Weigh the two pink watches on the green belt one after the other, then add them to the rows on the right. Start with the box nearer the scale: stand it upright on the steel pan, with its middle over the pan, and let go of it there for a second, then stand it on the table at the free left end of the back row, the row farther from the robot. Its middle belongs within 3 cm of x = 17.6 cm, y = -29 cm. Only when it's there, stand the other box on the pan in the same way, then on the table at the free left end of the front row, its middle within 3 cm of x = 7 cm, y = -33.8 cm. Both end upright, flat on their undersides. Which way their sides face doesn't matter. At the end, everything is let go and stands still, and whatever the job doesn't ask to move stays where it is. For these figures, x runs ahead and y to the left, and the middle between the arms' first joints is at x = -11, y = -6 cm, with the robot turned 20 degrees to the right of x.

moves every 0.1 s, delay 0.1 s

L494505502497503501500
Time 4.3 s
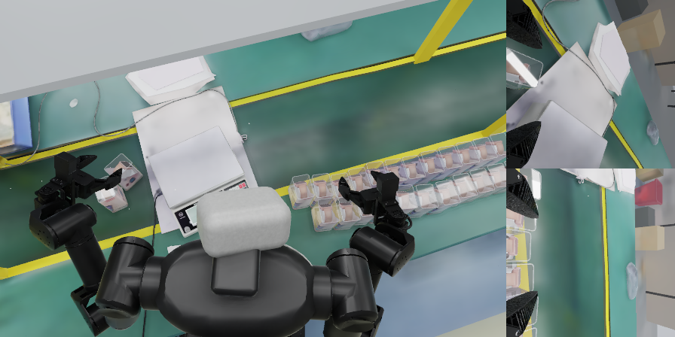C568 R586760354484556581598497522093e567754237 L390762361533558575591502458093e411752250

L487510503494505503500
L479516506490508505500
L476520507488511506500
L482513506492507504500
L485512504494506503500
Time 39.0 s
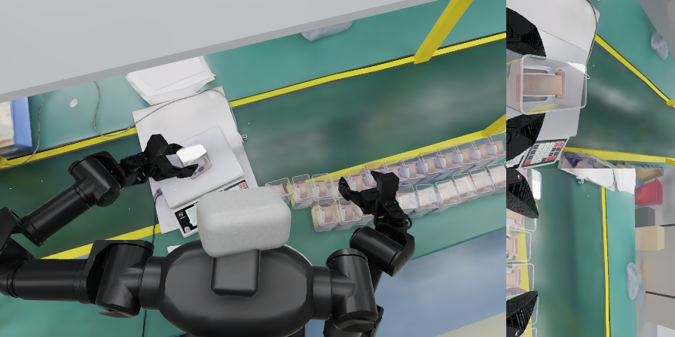C568 R586760354484556581598497522093e567754237 L454770369560564548562500422067e367702273

L500500500499501500527
L499500500500500500523
L499501499500500500510
hold
hold
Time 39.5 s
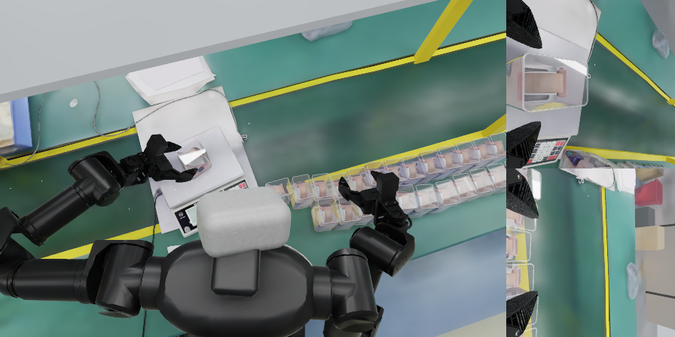C568 R586760354484556581598497522093e567754237 L454771369560564547562500422093e367702273

hold
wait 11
L500500500500500500463
L500500500500500500463
L500500500500500500468
L500500500500500500484
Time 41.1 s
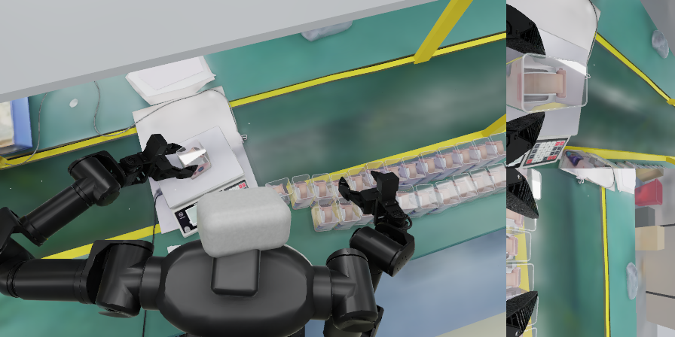C568 R586760354484556581598497522093e567754237 L454771369560564547562500421069e367702273

L500500500500500500490
L500500500500500500490
L500500500500500500490
L506490497
L512479494500502500490
L527469487501507500490
L536465484502510500490
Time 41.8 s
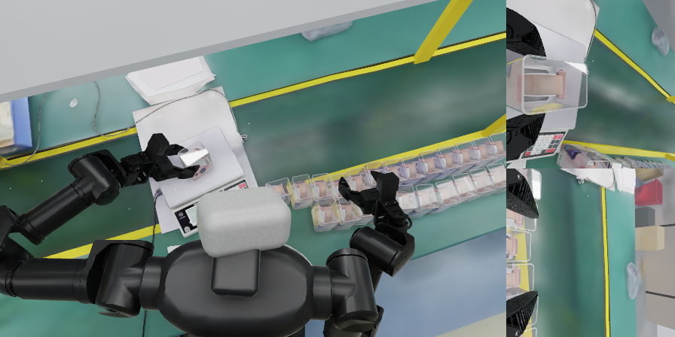C568 R586760354484556581598497522093e567754237 L457765366561566545559499420067e368702275

L541474481502511499490
L538485483501510499490
L536492482500509499490
L537492483501509499490
L537495482501509499490
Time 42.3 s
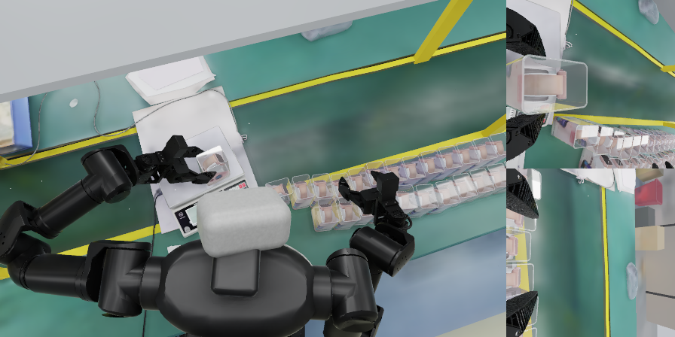C568 R586760354484556581598497522093e567754237 L474759358567565535547499412067e371710280

L537496481501509499490
L524497488501506499490
L524497488501506499490
L528498486501506500490
L537497480500508499490
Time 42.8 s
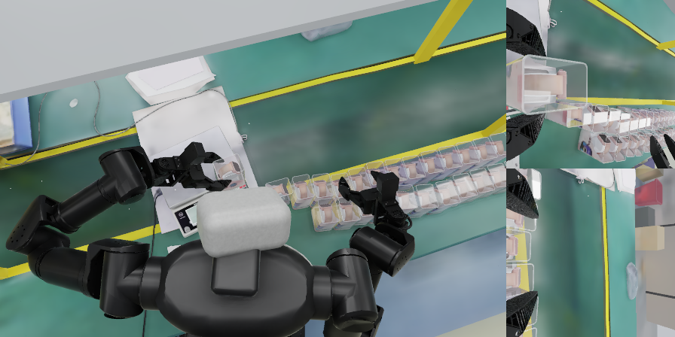C568 R586760354484556581598497522093e567754237 L487758351571565528536500407067e377719286

L524497488500505499490
L523497489
L528498486501501500490
L538496479501504499490
L524496488501503499490
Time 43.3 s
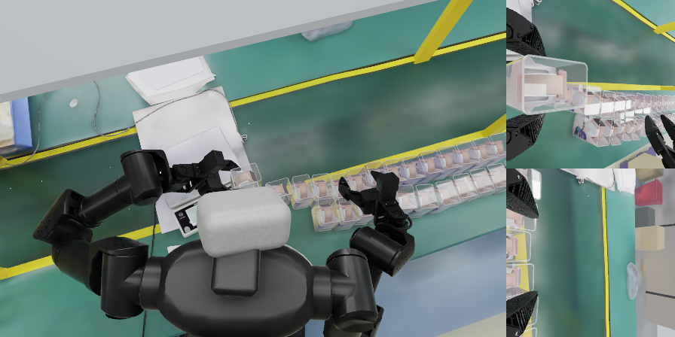C568 R586760354484556581598497522093e567754237 L500759344572565523531500405067e387728293

L524496488
L528498486
L537496479
L524496487e514503513
L524497488e511498514
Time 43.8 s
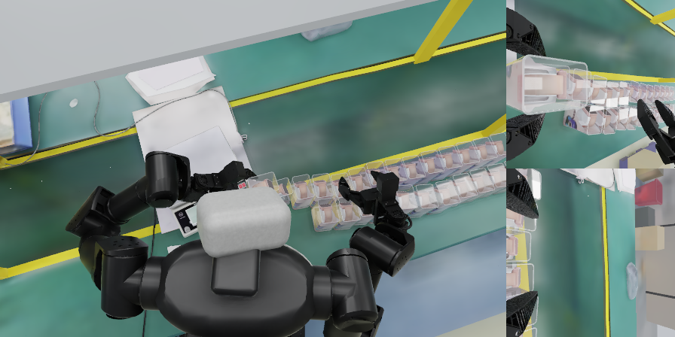C568 R586760354484556581598497522093e567754237 L514758337573565522529500404067e401737299

L525501489
L535499479
L523497487
L523499488e511496512
L527503487e515495515
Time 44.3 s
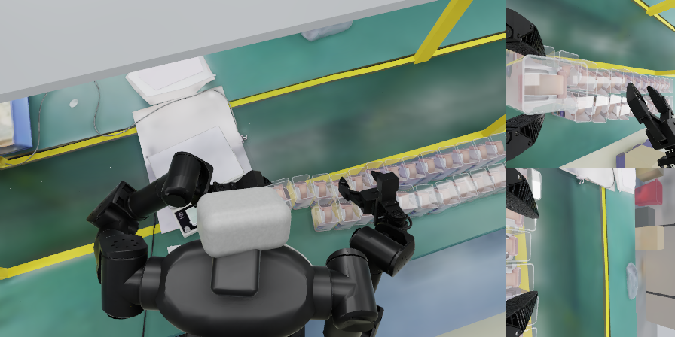C568 R586760354484556581598497522093e567754237 L525758332573564523530500404067e412740304

L533505480
L531513481
L528520484e514506500
L524526485e509504499
L518531488
